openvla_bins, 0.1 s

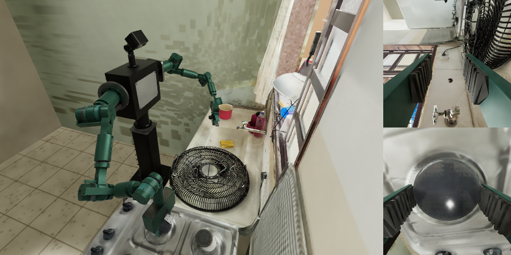R -124 422 838, 0 82 57, -48 50 -72, 73. L 187 -35 1414, 4 56 -83, 1 83 56, 36. Camera 962, 0 -83 -56

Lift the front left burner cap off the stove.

131 116 129 129 121 124 215 128 128 128 128 128 128 114
